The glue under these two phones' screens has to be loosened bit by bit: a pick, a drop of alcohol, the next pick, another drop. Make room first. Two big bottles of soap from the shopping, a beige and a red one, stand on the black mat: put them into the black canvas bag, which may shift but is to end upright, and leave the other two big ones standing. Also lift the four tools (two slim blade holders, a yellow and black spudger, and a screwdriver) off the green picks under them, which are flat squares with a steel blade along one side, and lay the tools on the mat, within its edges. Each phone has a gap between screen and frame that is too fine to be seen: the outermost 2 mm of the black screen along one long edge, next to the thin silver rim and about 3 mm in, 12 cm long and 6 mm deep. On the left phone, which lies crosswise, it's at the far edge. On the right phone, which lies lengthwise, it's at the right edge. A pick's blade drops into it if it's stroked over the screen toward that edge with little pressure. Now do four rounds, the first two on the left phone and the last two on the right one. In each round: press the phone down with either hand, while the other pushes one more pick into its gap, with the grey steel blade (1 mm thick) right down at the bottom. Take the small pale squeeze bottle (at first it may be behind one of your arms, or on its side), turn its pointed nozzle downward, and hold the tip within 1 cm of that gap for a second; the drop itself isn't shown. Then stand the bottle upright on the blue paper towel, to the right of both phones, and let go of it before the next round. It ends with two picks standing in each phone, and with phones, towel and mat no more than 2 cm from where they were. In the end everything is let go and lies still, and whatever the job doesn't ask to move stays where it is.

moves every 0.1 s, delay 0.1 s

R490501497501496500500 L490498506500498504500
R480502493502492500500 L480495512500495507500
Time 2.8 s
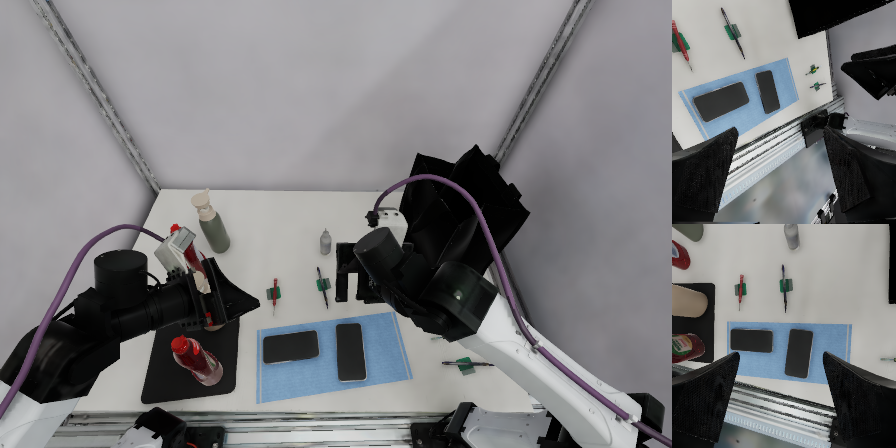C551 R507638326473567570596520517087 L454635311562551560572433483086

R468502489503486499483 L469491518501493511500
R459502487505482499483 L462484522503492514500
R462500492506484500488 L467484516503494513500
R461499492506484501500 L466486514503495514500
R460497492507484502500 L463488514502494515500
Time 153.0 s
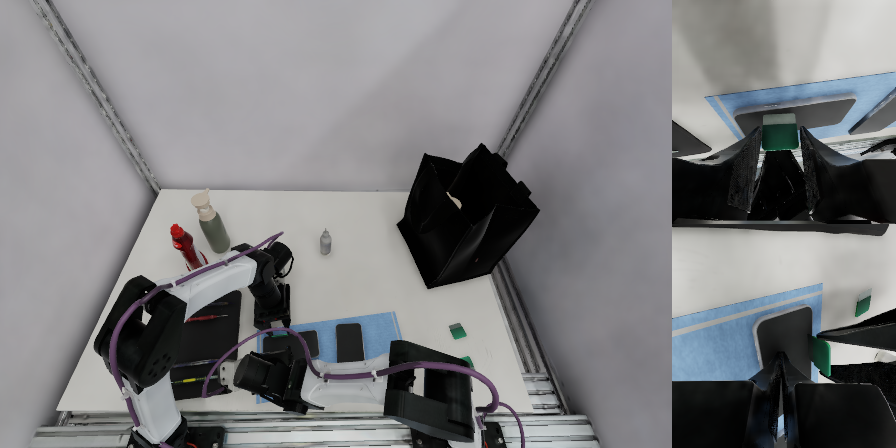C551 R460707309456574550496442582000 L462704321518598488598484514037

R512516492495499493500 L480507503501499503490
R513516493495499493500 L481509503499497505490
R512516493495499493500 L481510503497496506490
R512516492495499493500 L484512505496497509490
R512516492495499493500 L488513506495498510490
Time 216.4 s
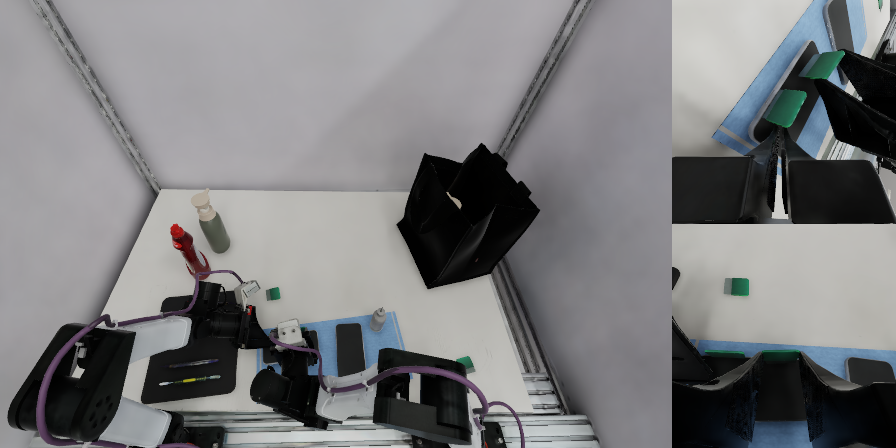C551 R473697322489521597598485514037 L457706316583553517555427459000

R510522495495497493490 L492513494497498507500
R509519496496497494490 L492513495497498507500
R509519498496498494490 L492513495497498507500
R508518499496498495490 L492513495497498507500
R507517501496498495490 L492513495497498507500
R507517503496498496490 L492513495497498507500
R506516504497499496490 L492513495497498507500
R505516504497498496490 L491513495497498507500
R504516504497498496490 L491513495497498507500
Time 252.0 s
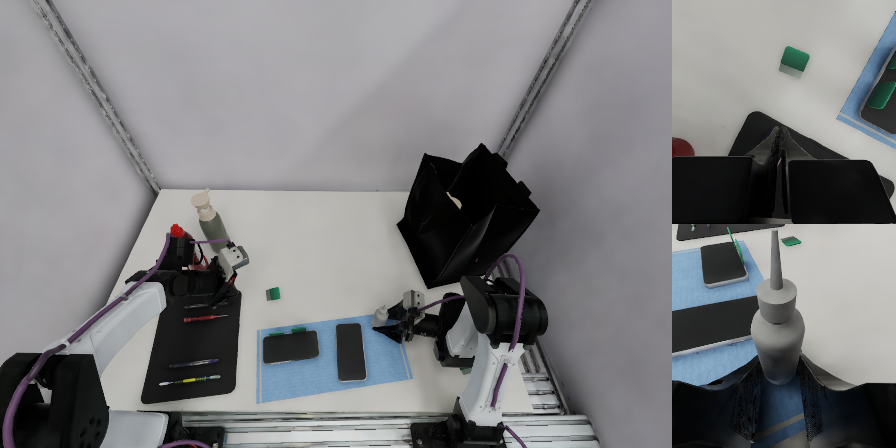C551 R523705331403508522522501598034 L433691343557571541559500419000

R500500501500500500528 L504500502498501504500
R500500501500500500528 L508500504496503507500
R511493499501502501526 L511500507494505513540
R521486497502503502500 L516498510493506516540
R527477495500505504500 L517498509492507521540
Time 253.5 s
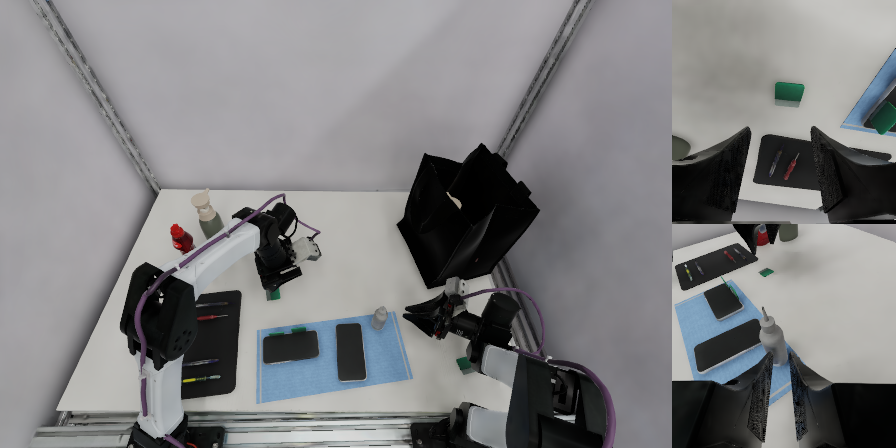C551 R539682328409505542542515589011 L454695354511599507534503406059

R497473497478509505500 L503520492490506527500
R494468503478510503500 L497527491492504521500
R491465507476512502500 L493530492494502516500
R483466508473513501500 L491519494497500510500
R478468509471515500500 L492508496499499507500
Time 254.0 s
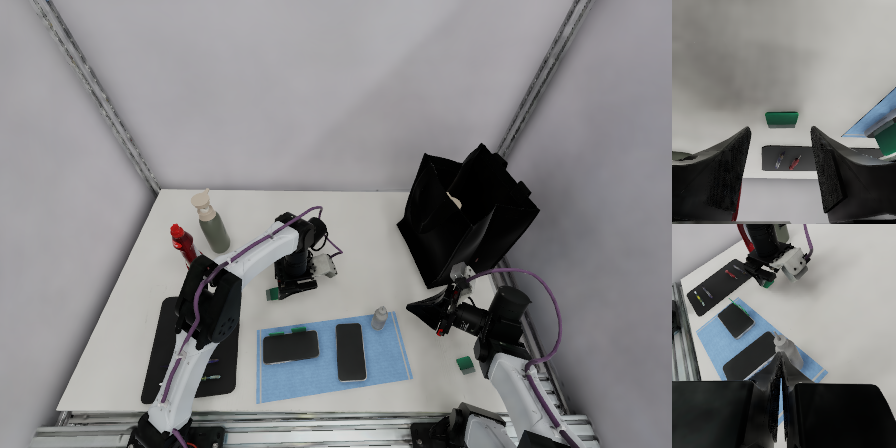C551 R537670328415512551552533579000 L458706353489599496526499403059

R474471508471517500500 L494502497500499505500
R473474507472519499500 L495501497500499504500
R472482503472521499500 L496501496499499504500
R472486501474523499500 L496501496499500503500
R473493497476524499500 L496501496499500503500
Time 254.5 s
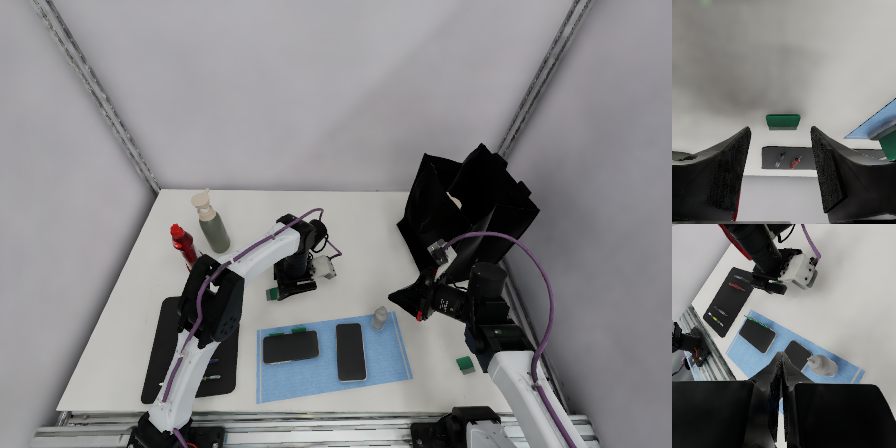C551 R525661329423531555562553558000 L457707353487599496527499404059

R474497495477526499500 L497502496
R478503492480527499500 L497502495
R480506490482528499500 L498502495
R487514488483529499500 L498501496
R492518487484530499500 L499500498
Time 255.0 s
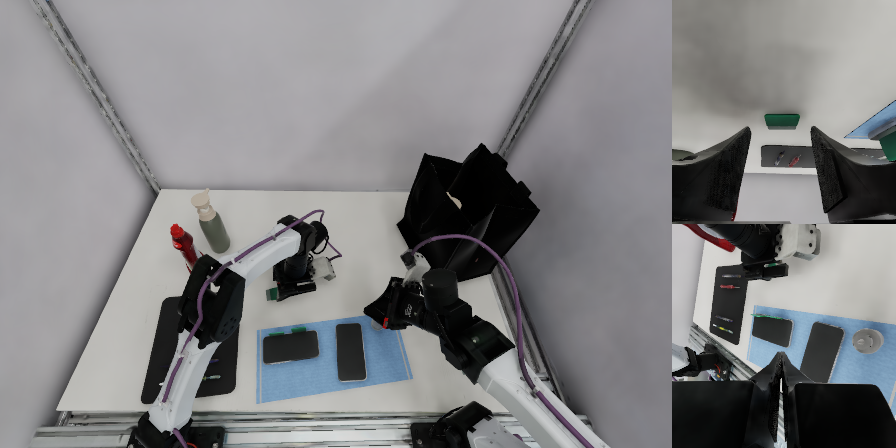C551 R512666322437552558575562525000 L457707352485599496527500404059

R499524486486529500500
R503531484486528500500
R507530487489523499500
R508529485490522500500
R507528483491521500500
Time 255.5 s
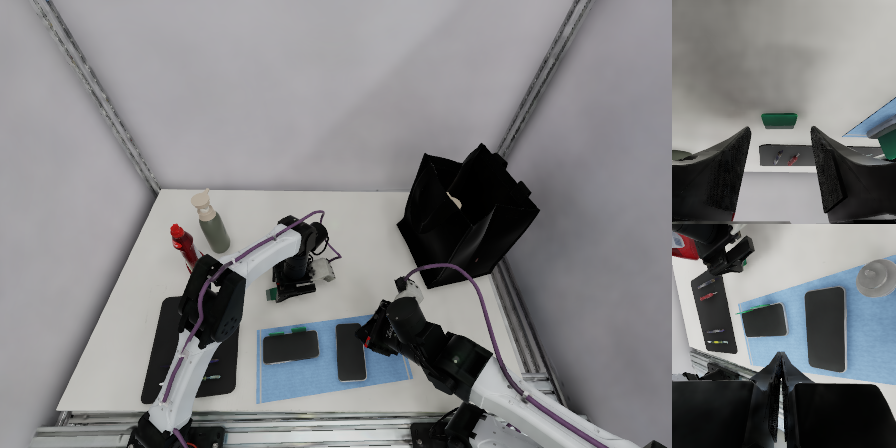C551 R509677314455566560579561493000 L456707352484599494527499404059

R506528482492519500500
R507527482492518500500
R508523486494517500500
R508521488495515500500
R508519489496513499500
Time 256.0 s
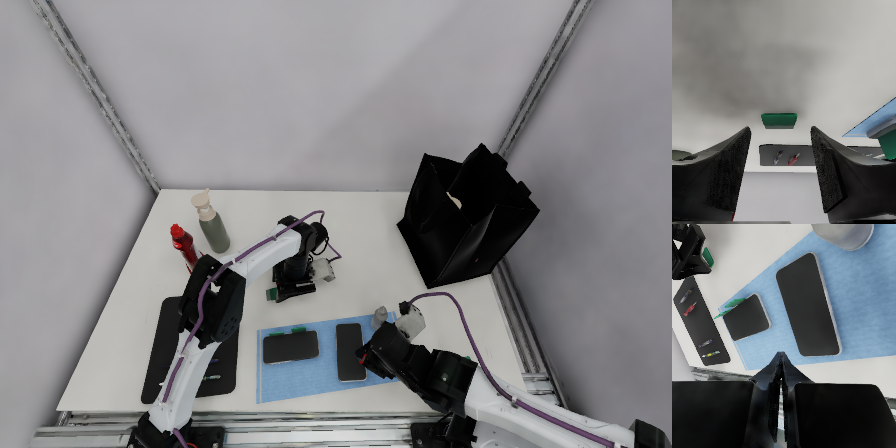C551 R510687306466573559576558472000 L456707352484599494527499404059

R507515491497511499500
R507512493498509499500
R506510494499507499500
R507509495499506498500
R506508495499505498500
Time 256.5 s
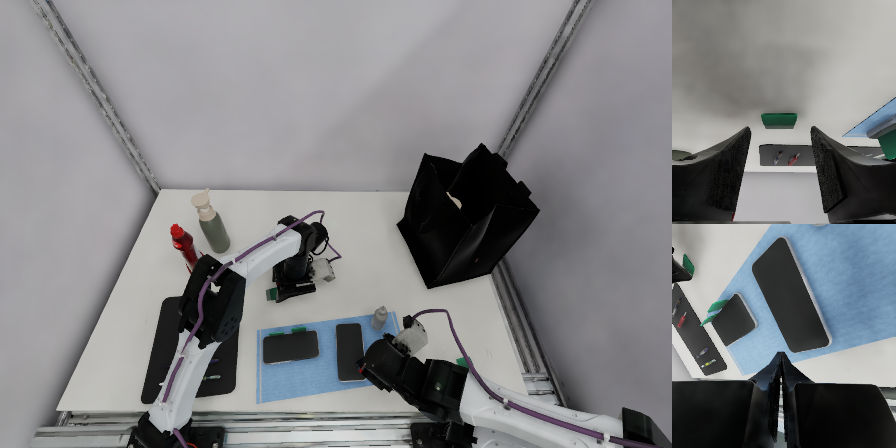C551 R511693302471576558572557461000 L456707352484599494527499404059

R506508495499505498500
R506509494500504497500
R506507496500503497500
R506505498501502497500
R506502500502502497500
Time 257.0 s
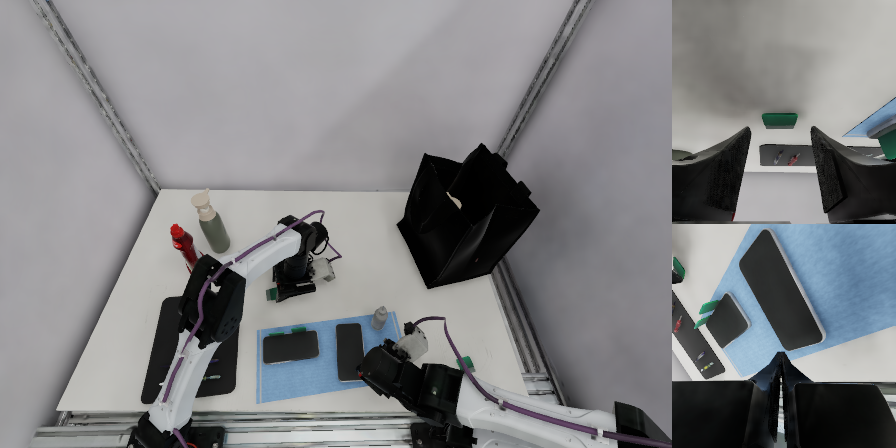C551 R512695300474578557570556456000 L456707352484599495527499404059

R506501500502501497500
R505501500502501497500
R505501500502500497500
R504501500502500497500
R503500500
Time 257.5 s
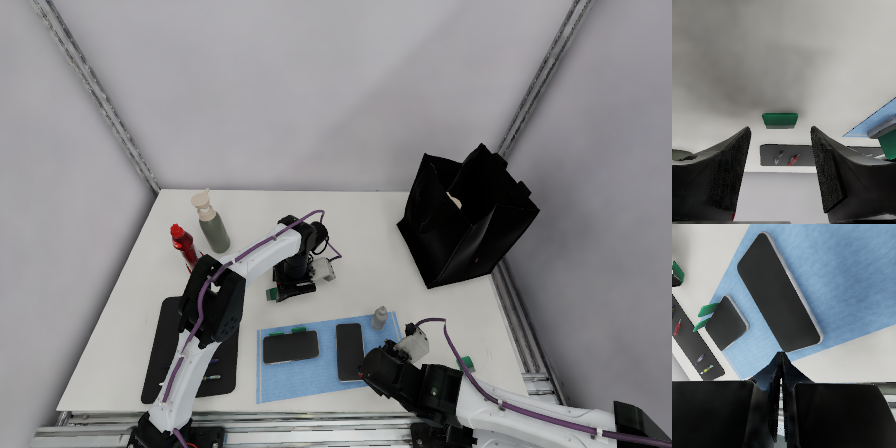C551 R512696300475578558570556455000 L456707352484599495527499404059

R502500500
hold
hold
hold
hold
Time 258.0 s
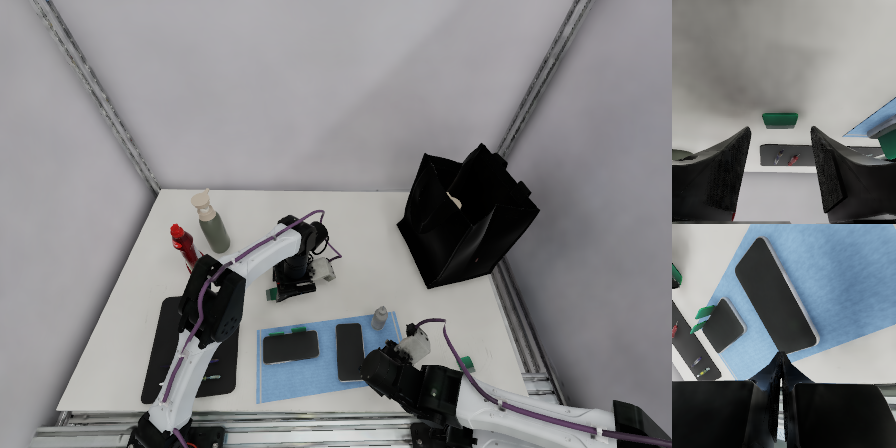C551 R513696300477577559571555456000 L456707352484599495527499404059

L500503499500500503500
L500505499499500506500
L500507498498500507500
L500509497498500506500
L498508495498499506500
L498507495499499505500
L499504497500499504500
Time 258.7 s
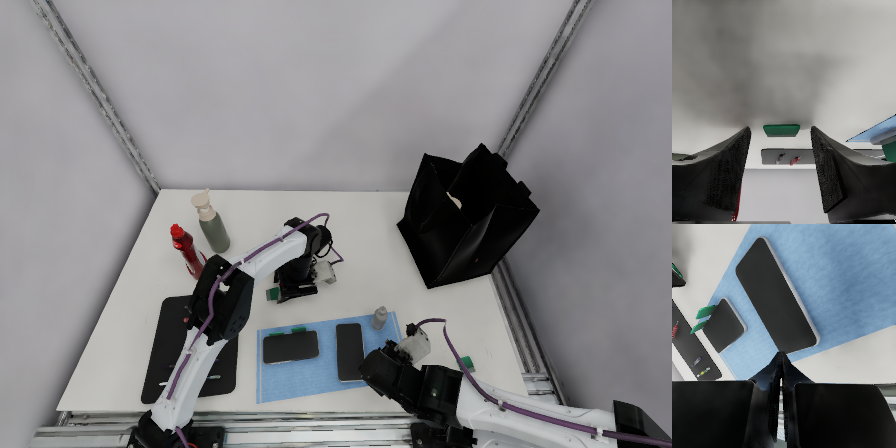C551 R513696300477577559571555456000 L456711352479597493526499404059

L500503497
L500503497
L501503497
L501503497
L500503497
L501503497
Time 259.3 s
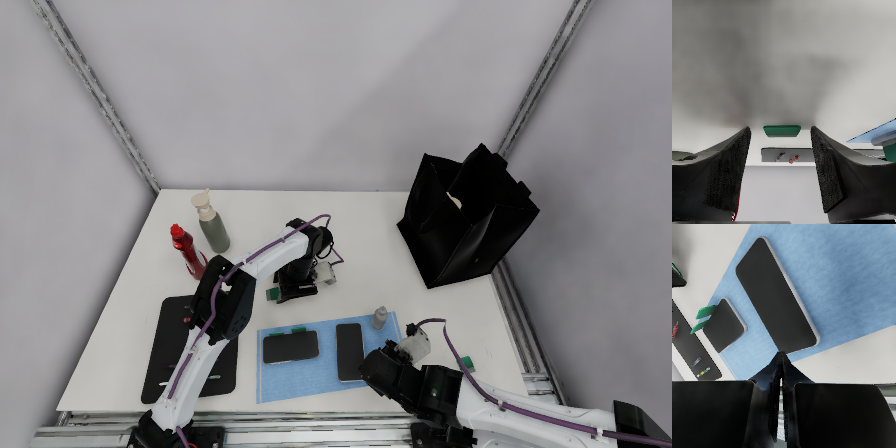C551 R513696300477577559571555456000 L456711352476597493526500404059

L500503497
L500503497
L500503497
L500503497
L500503497
L500503497
L500503498
L500502498
L500502498
L500502498
L500502498
L500502498
R499507500 L500502498499500500460
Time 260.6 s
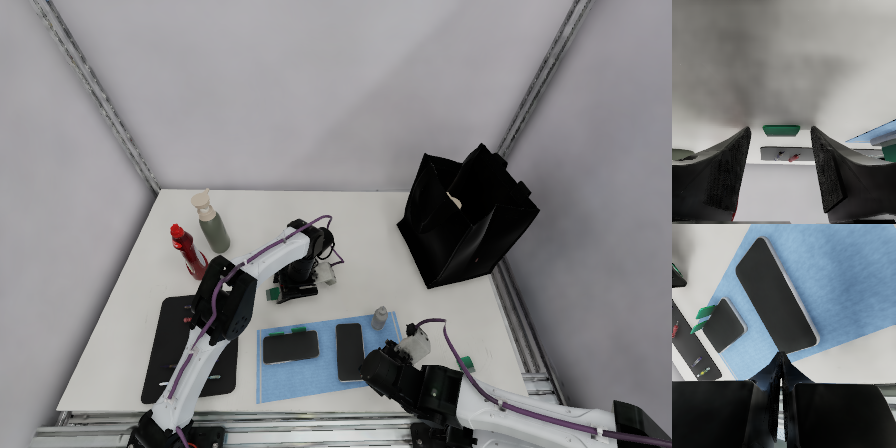C551 R513696300477577559571555456000 L456711352475597494527501404059

R499515500 L500502498499500500460
R499522500 L501489500500500499460
R497524501 L502475503501500497463
R495520502 L509463499503501492463
R493516503501500503500 L516451496504502486463
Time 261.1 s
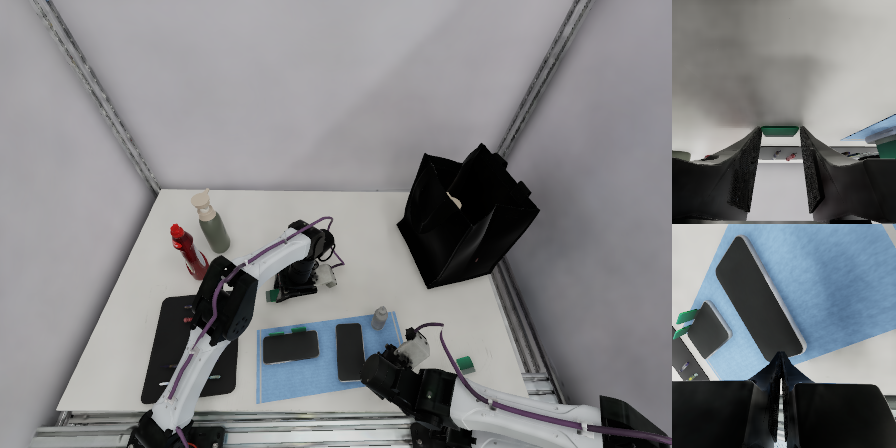C551 R515703300479579558572553455000 L456711350475596491527498404037

R493511503501500504500 L518448498506502485490
R494509502501500503500 L525440494509503479490
R495509502 L530439491510504475490
R496507502 L534446487510505471490
R498506501 L541451489512506467490
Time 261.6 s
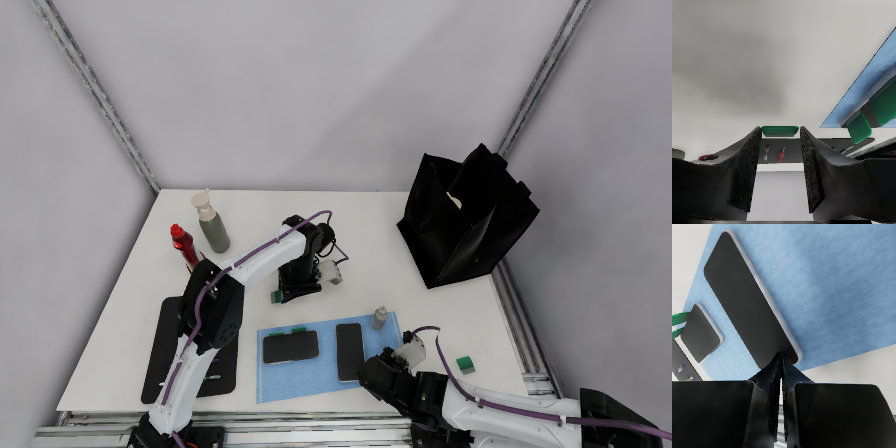C551 R513707300477577559571555456000 L462701345490599492526495404037

R501506500 L543458491513506466490
R502506499 L545461493514506465490
R503506499 L548463495514506464490
R503506499 L550463496515506463490
R504506498 L551462496515506462490
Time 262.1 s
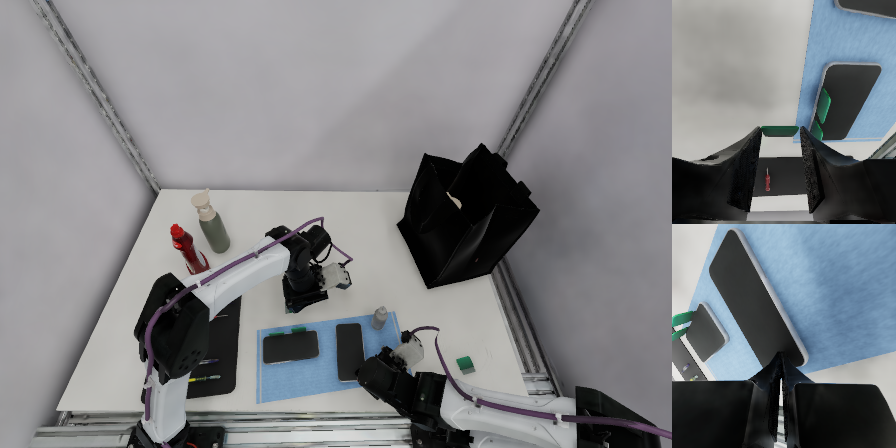C551 R512707301475576560570557456000 L473695336520598498520494402037

R504506498 L552461497515505461490
R505506498 L552459497515505461490
R505505497 L553458498515504461490
R505505497 L552458498515504462490
R505504497 L551457498515504462490
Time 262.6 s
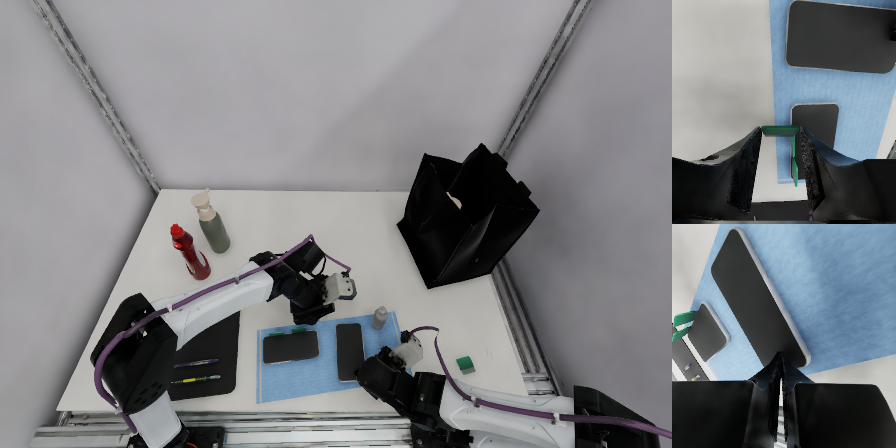C551 R511707301474576560569558457000 L485694328550586503514496401037

R505504498 L549457500515504463490
R505504498 L547456501515504464490
R505504498 L545455502515504465490
R505504497 L544455502515504465490
R505504497 L541454502515504466490
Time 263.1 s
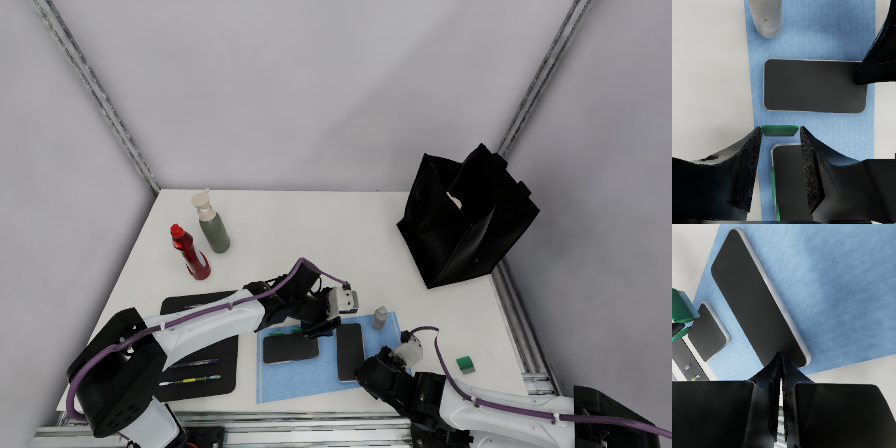C551 R511707301474576560569558457000 L496695322572569506510499400037

R505504497 L540454502515504467490
R505505498 L538454503515503468490
R505505497 L537455503514503469490
R505505498 L535460504514503470490
R505504498 L533466505513503472490
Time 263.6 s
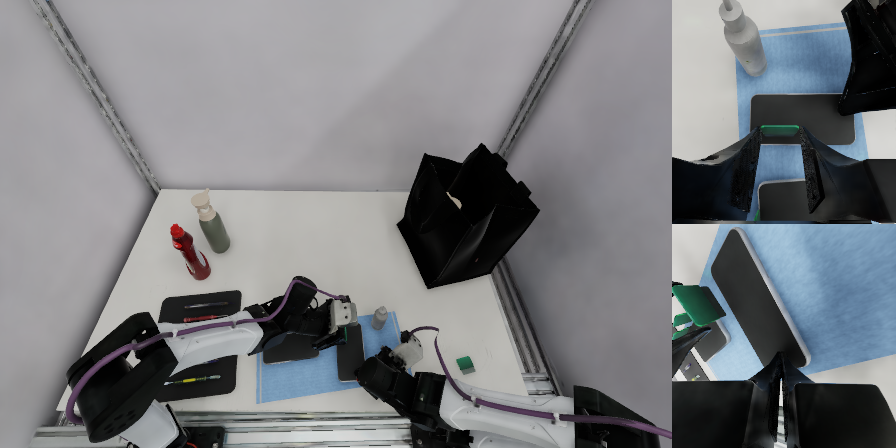C551 R511707301474576560569558457000 L505695318586551508507503400037

R505504498 L528476505512503476490
R505503497 L524478506511502479490
R505504497 L521474507511502481490
R505504497 L518471509510501483490
R505505497 L514475508509501486490
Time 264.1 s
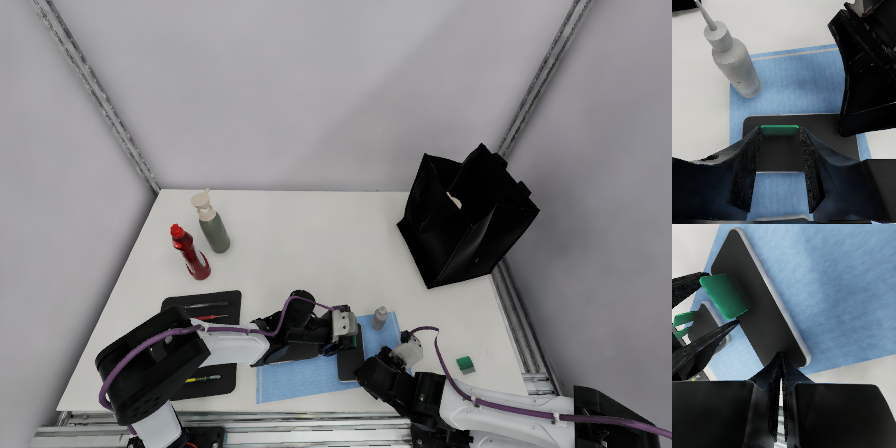C551 R511707301474576560569558457000 L510699317593537508506507400037

R505505498 L511478508508500488490
R505505498 L510481508508500490490
R505504498 L508484507507500491490
R505503497 L507487507506500493490
R505503497 L506488506505500494490
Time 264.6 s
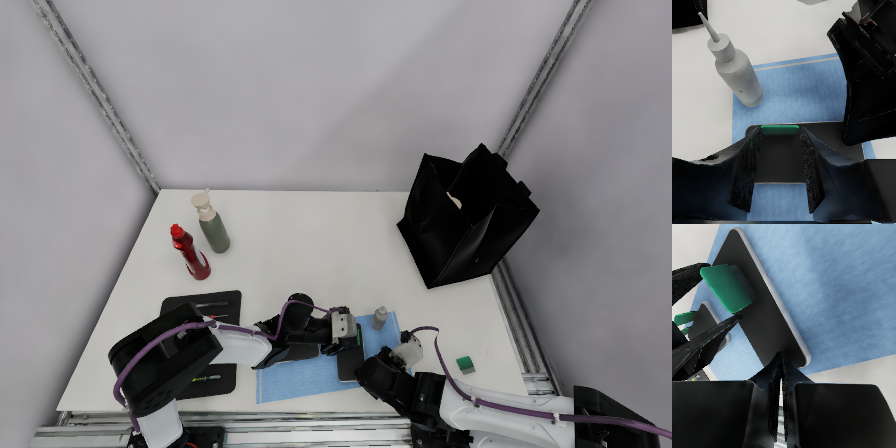C551 R511707301474576560569558457000 L512698317595531508505510401037

R505504497 L505488506505499495490
R505505497 L504489506504499496490
R505505497 L503489505504499496490
R505505498 L503489505504499497490
R505504498 L503489505504499497490
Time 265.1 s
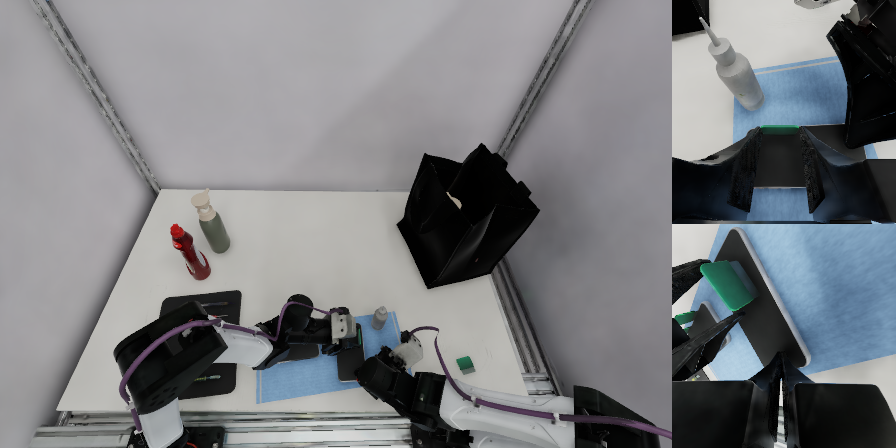C551 R511707301474576560569558457000 L513698318595529508505511401037

R505504498 L503489505504499497490
R505503498 L503489505504499497490
R505504497 L503489505504499497490
R505504497 L503489505503499497490
R505505497 L503489505503499497490
R505505497 L503489505503499497490
R505505497 L503490505503499497490
R505504498 L502490504503500497490
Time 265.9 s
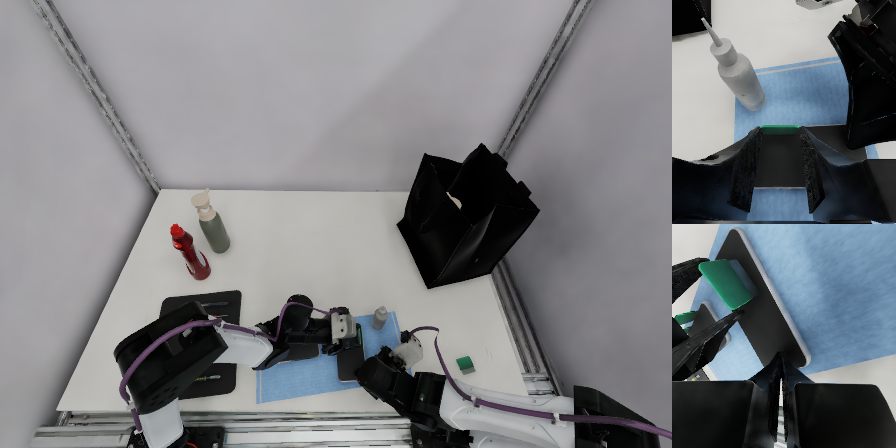C551 R511707301474576560569558457000 L513698318595528509506511401037

R505504498 L502491503502500498490
R505504498 L502492502
R505504497 L501493502
R505504497 L501494502
R505504497 L501496502
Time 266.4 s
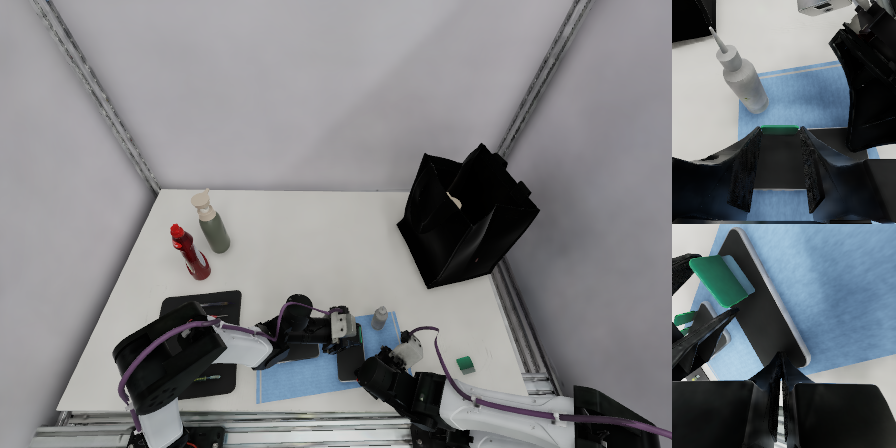C551 R511707301474576560569558457000 L513697319596527510506513401037

R505505498 L501498501
R505505497
R505504498
R505503498
R511510494497499495500 L501504501
R516516490495499492500 L502509501
R516516489495499492500 L498518499498500503490
R515515490495498492500 L495527497496499505490
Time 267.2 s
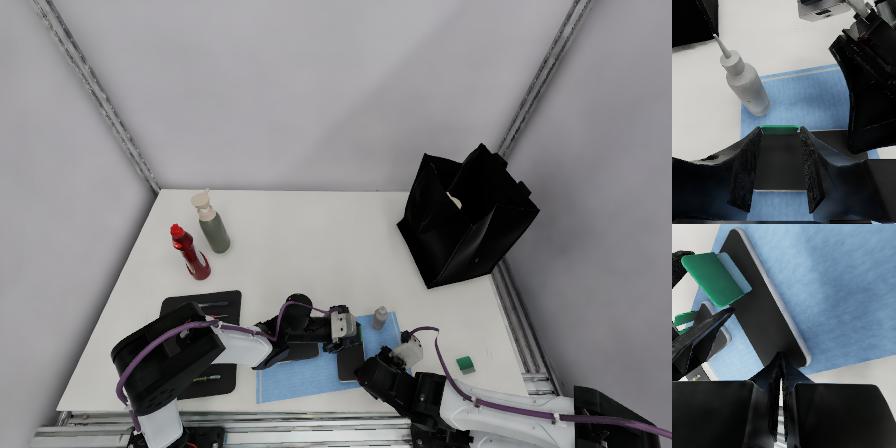C551 R511707301474576560569558457000 L514696319596526510506514401037

R515513491495499493500 L491535494494499508490
R515513491496499492500 L488540492492499510490
R514513490495498492500 L491534493493499509490
R514513490495498492500 L493530493494499508490
R515513491495499492500 L495529494494499507490
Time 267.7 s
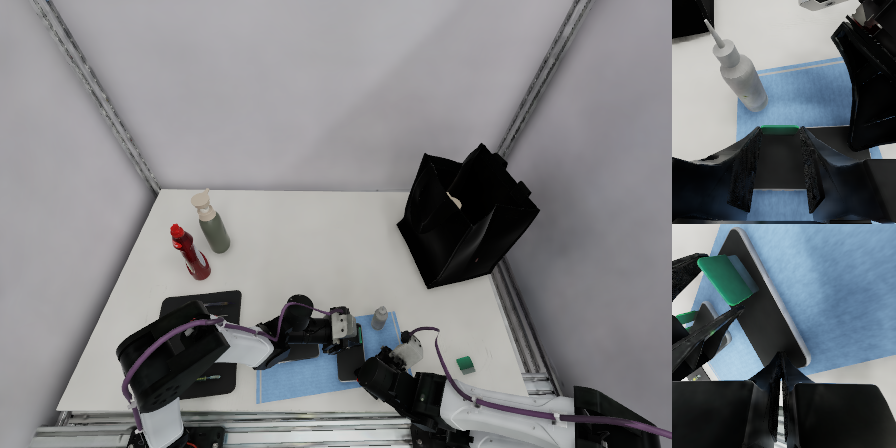C551 R511707301474576560569558457000 L513698319596528509506513401037

R514513490496498492500 L498527494495500506490
R514513490495498492500 L500526494495500506490
R515513490495498492500 L501525494495500505490
R515513491496499492500 L501524494495500505490
R514513490495498492500 L501523494496500505490
R514513490495498492500 L502522494496500505490
R515513491496499492500 L502522494496500505490
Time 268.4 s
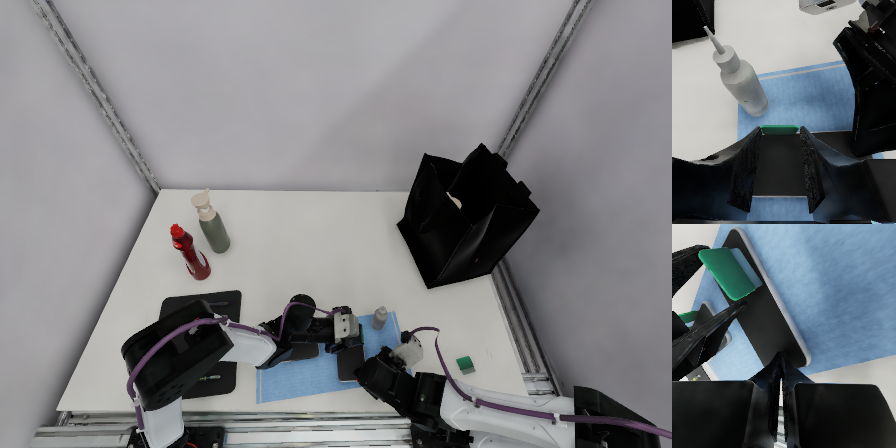C551 R511707301474576560569558457000 L515698319596527509506513401037

R514513491496498492500 L502521494496500504490
R514513491495499492500 L501520494496500504490
R515513491495499492500 L501519494496501504490
R515513491496499492500 L501517493495501504490
R515513491496499492500 L498522490494501505490
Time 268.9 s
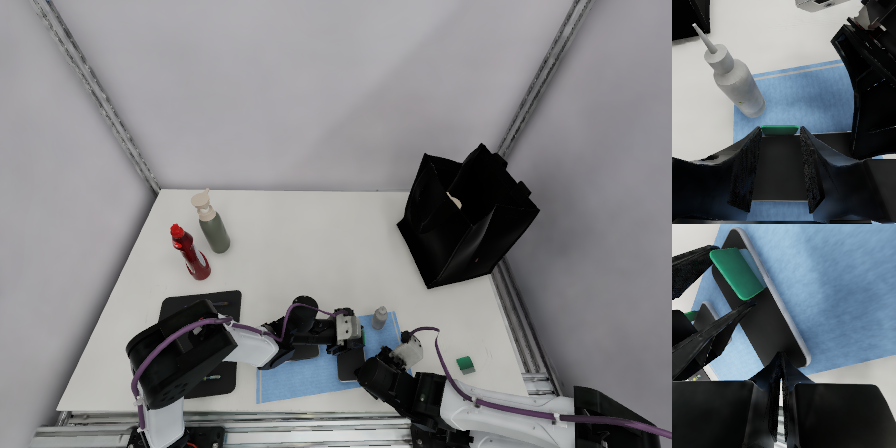C551 R511707301474576560569558457000 L516700318596528509505513401037

R515513491495499492500 L494526488493502506490
R515513491495499492500 L492529488490501507490
R515513491496499492500 L490531488488501507490
R514513490495498492500 L488533491487500508490
R514513491495499492500 L487535493487499509490
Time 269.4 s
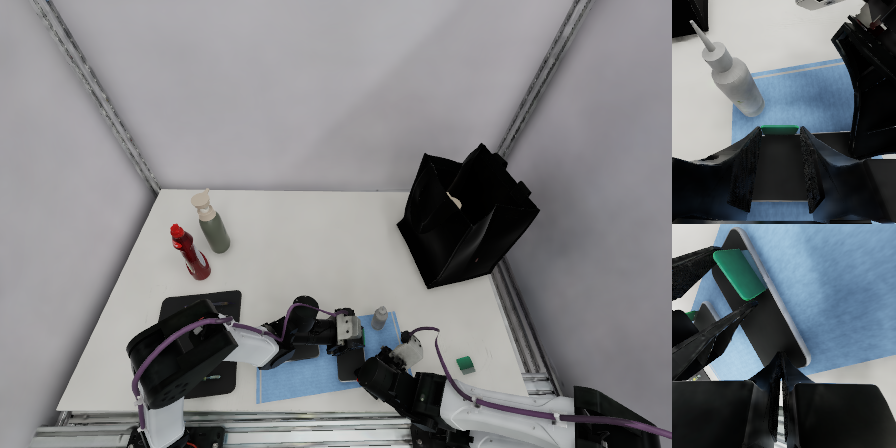C551 R511707301474576560569558457000 L516700318596528508505512401037

R515513491496499492500 L488535494487499508490
R514513491496498492500 L488535497486498508490
R515513491495499492500 L487535499487497508490
R515513491495499492500 L488534502485497508490
R515513491496499492500 L488533504484496508490
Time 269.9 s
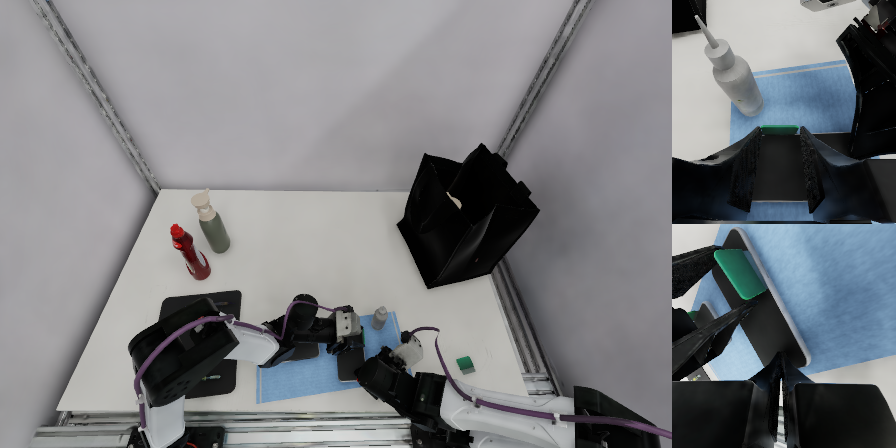C551 R511707301474576560569558457000 L516700318596528507505507400037

R514513490496498493500 L489533504484496508490
R514513491495499492500 L489533500486497508490
R515513491495499492500 L489532496488498508490
R515513491495499492500 L489532495489498508490
R514513491495499492500 L489532495490499508490
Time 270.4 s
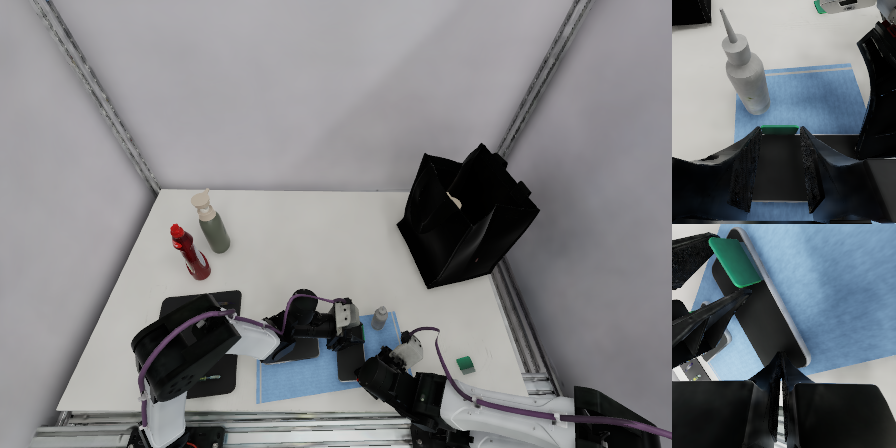C551 R511707301474576560569558457000 L516700321596528508508502400037

R514513490495498492500 L489532495490499508490
R514513491495498492500 L489531495491499508490
R515513491495499492500 L490530494492499509490
R514513490495498492500 L490529493493498509490
R514513490495498492500 L490529494494498509490
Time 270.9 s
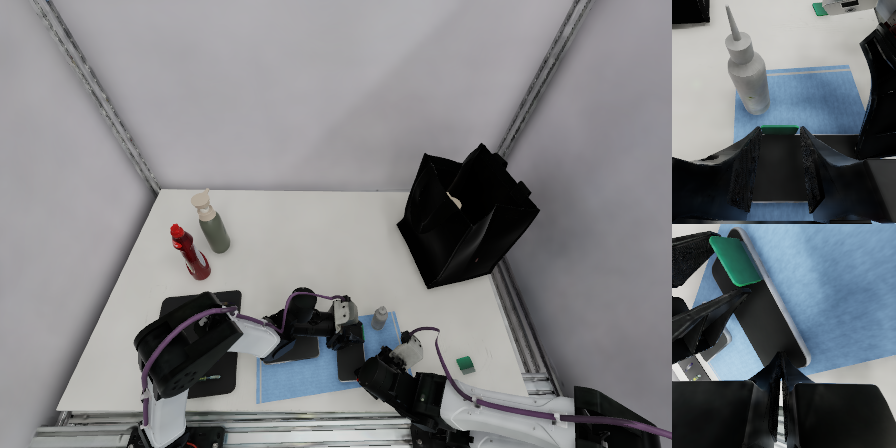C551 R511707301474576560569558457000 L515701321596526506507498400037

R514513490495498492500 L495515497497499505514
R514513490495498492500 L499500499500500500513
R514513490495498492500 L500500499500500500513
R514513490495498492500 L501495500
R514513490495498492500 L501494501
R506499495497499496500 L502483501
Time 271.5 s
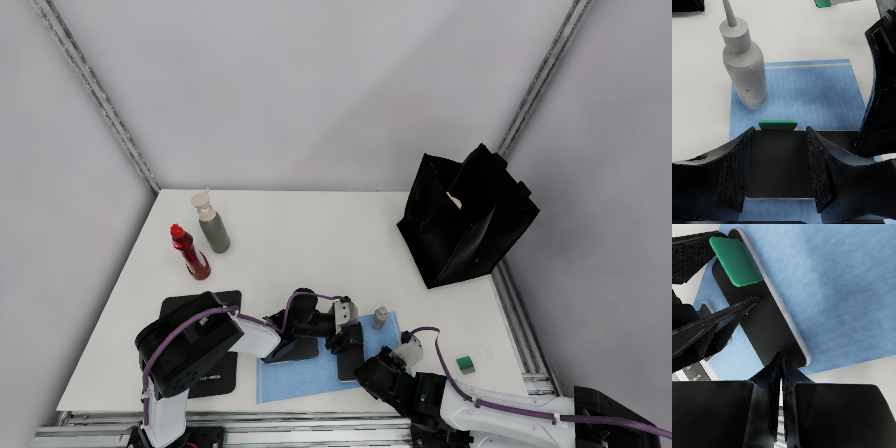C551 R511707301474576560569558457000 L515703321596529506507496400049

R498484501499500500500 L502472501
R497468504500498500500 L499457502
R497454506501497500500 L497439504504500496500
R493435517506492502500 L482432507505500496500
R488421528510487504500 L466436508505500498500
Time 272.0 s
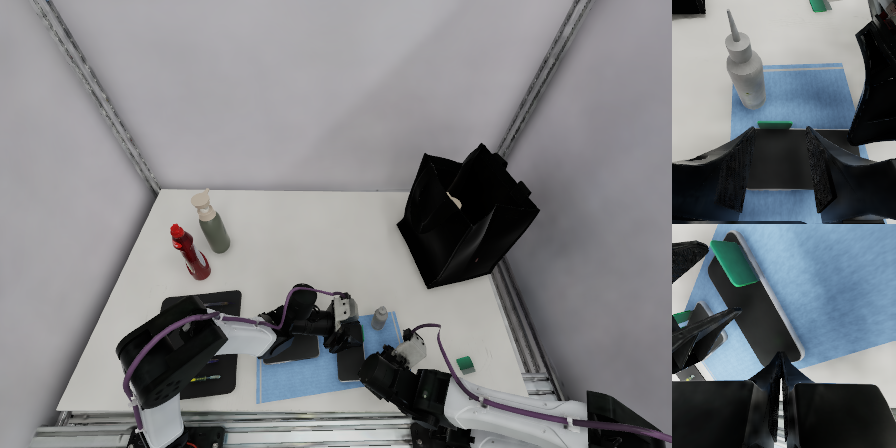C551 R513703301477578558572554456000 L513696320595531506508495400049

R490425531512484503500 L455455505503501501500
R493433529513482501500 L452471499502502502500
R493440524514480501500 L453486492500504504500
R493441524515479502540 L452496488499504505500
R493438526517479504540 L452497487500504504500
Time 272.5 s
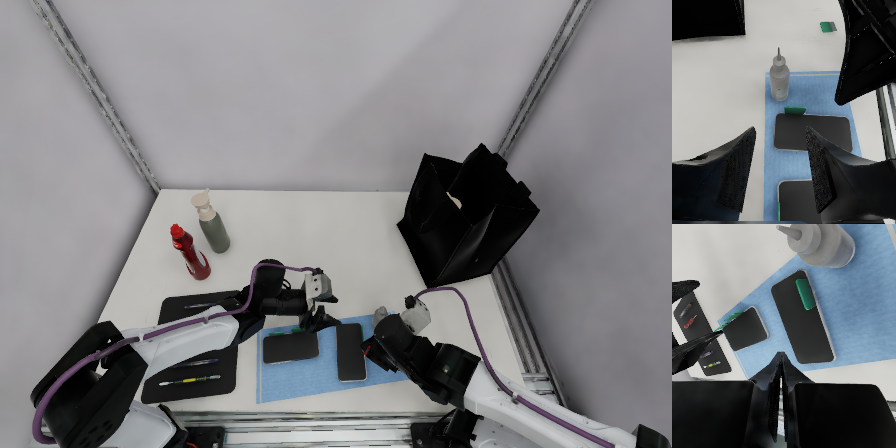C551 R513684311469573560577557471003 L498678326595530512513498401049

R492440526518479506540 L455496487501504503500
R495438527521477506527 L456495486501505502500
R496435529524475507523 L457495486501505502500
R499433532528474508513 L460497485501505502500
R500433533531473509500 L464499483500505501500
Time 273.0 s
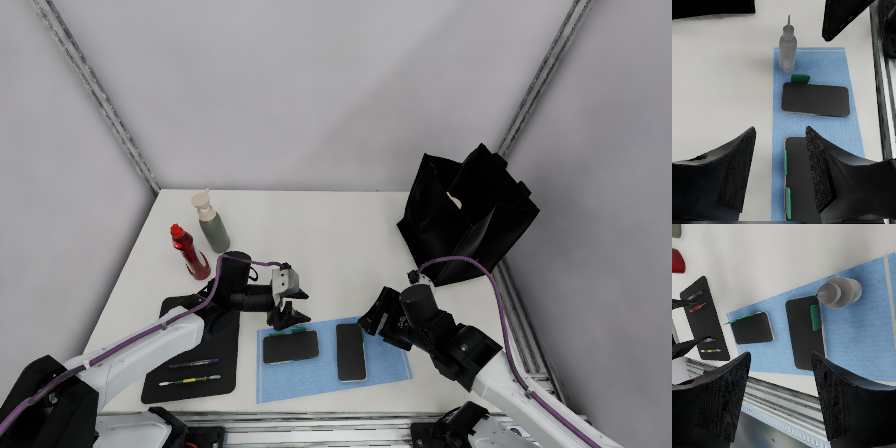C551 R517675319458569559581558490064 L480675326593534514515499401049

R504441528533472508500 L478502482500506500500
R507446524535471507500 L489504483500506500500
R510453519537472507500 L498505484500506499500
R512462514538472505500 L500503486500505499500
R514475507538472504500 L500502488500505498500
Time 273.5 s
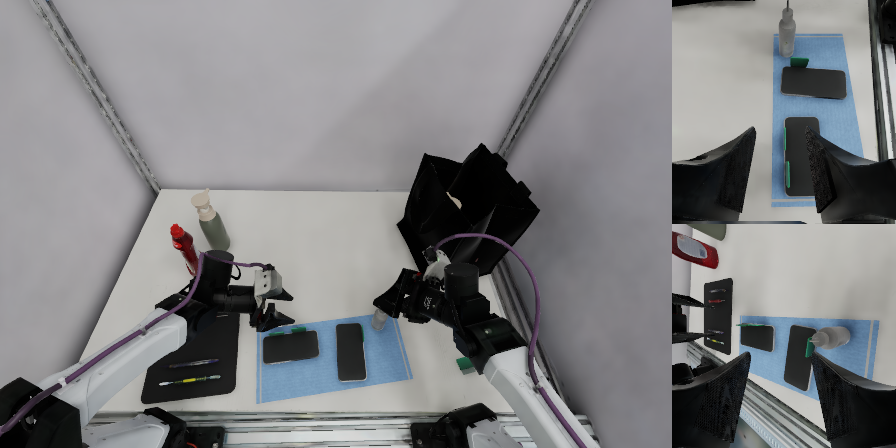C551 R525667329441552562576562520064 L473674325592536513515499401049

R515479503539472503500 L501501489501504498500
R516483501540473502500 L501500491501504498500
R516486499541474501500 L501498494501502498500
R514490497541474500500 L502496498
R514493495542475500500 L501498500
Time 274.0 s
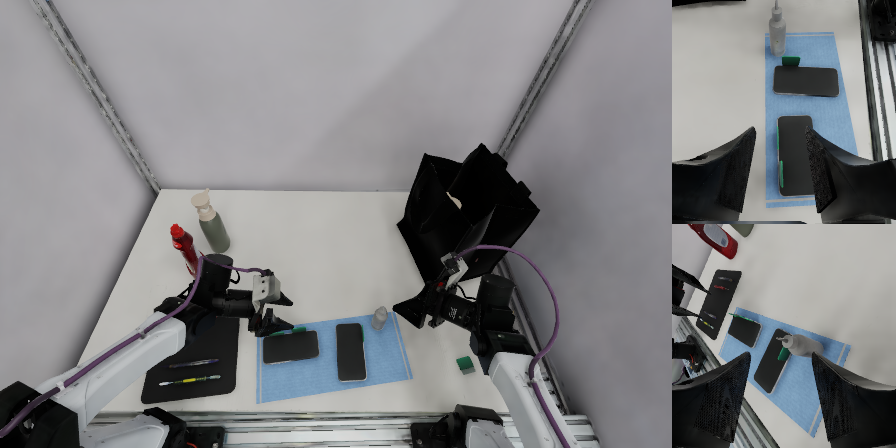C551 R536672329426532559565558550064 L473675322593535510511499401049

R511496495542476498500 L501499502
R509498496542478497500 L501499502
R504499499540480495500 L501500502
R501500502538482494500
R498502505535483492500
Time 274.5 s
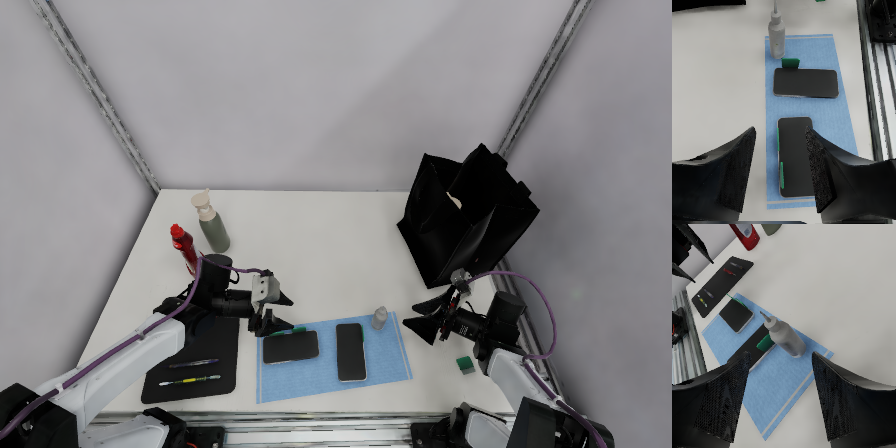C551 R540681327415513551551544574064 L473674322594534510511500401049

R496503508533485492500
R493505509531487491500
R491508509529488491500
R486510508527488491500
R485509510527488492500
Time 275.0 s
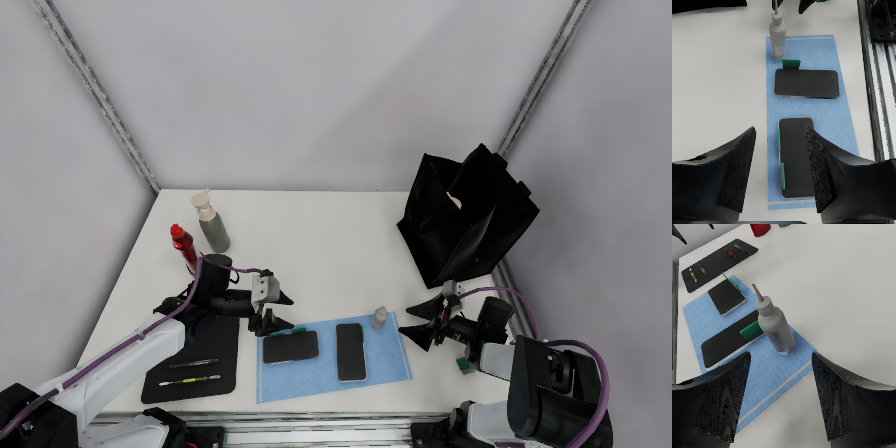C551 R538691328410508542543526587064 L473674322594534510511500401049

R489502510523491493500
R491500510522493494500
R492495511521494494500
R492499510518494495500
R493498509515495496500
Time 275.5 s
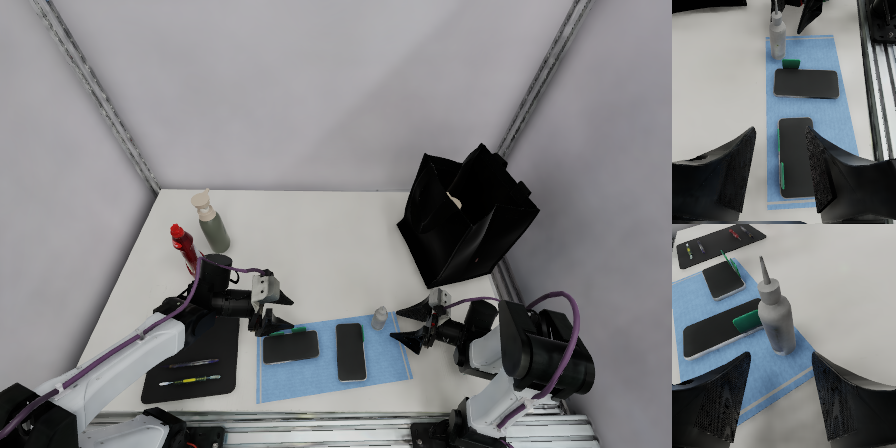C551 R534698327406507535535514593064 L473674322594534510511500401049

R495497510514496496500
R496496511513496497500
R496497510511496497500
R497499510510497498500
R497498512510497498500
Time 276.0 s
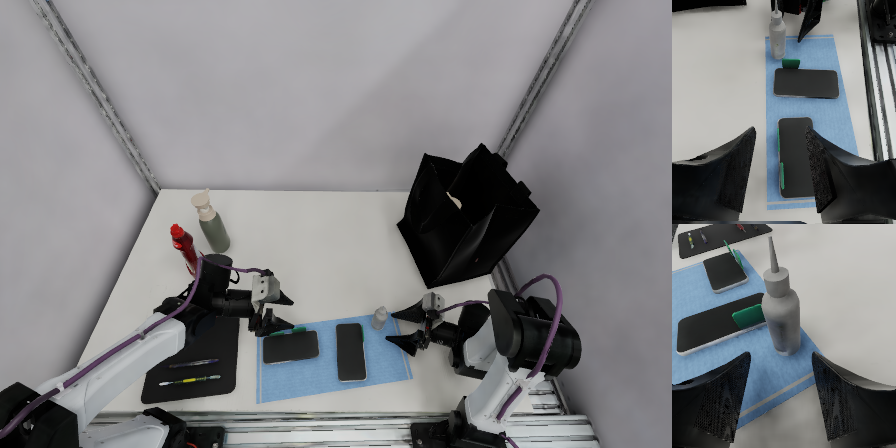C551 R531701327405507532532511594064 L473674322594534510511499401049

R497498512510497498500
R498494513510497498500
R499490514511497498500
R500489514510498498500
R501489514510498498500
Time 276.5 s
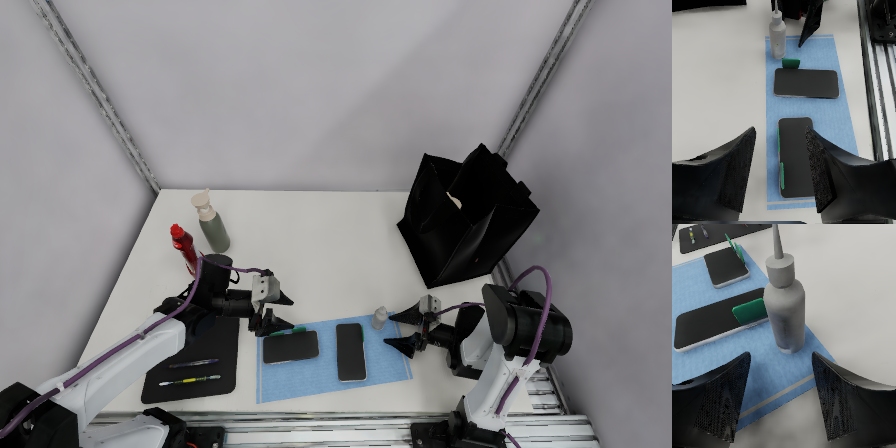C551 R530704326405507530531511594064 L473674322594534510511499401049

R501489514510498498500
R501489514510498498500
R500490512509498498500
R499492506506498499500
R499495502503499500500
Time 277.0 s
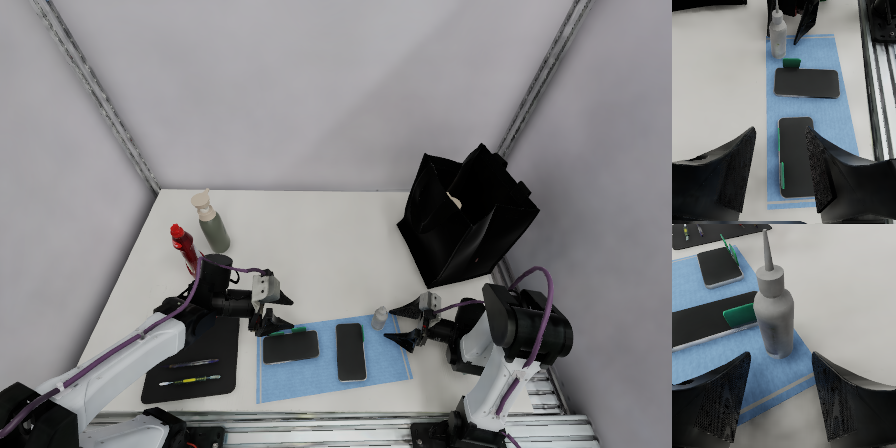C551 R531702330405507530530503595064 L473675322593534511511500401049

hold
hold
hold
hold
R500501498
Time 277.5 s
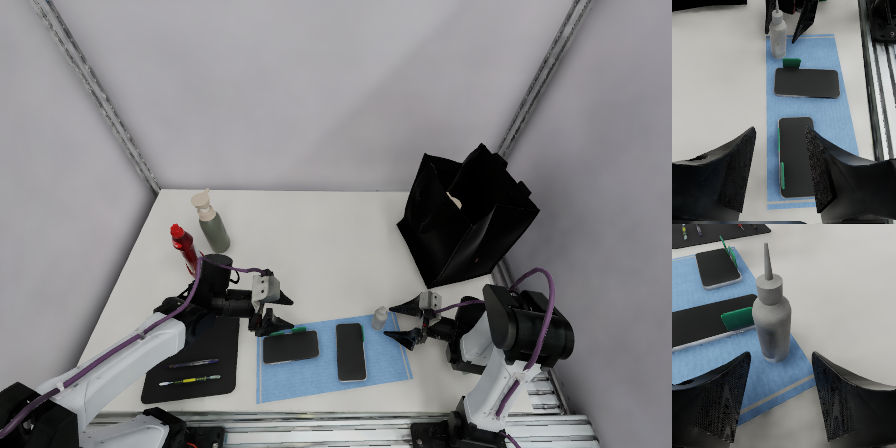C551 R531701330405506530530500595064 L473675322593534511511500401049

R500502498
R500502498
R494505499498499500500
R489506501499498499500
R489506501
